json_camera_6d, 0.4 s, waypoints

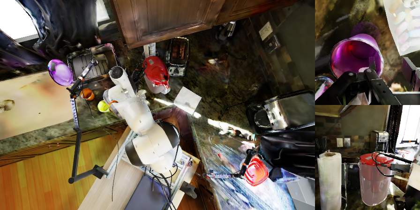R -215 -124 1304, -1 12 99, -11 99 -12, 42. Camera 1354, 1 -20 -98
{"arm": {"position": [-0.215, -0.124, 1.304], "rotation": [0.994, 0.108, 0.001, -0.107, 0.987, -0.120], "gripper": 0.042}}

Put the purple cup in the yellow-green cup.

{"arm": {"position": [-0.223, -0.135, 1.295], "rotation": [0.995, 0.098, -0.011, -0.098, 0.992, -0.083], "gripper": 0.042}}
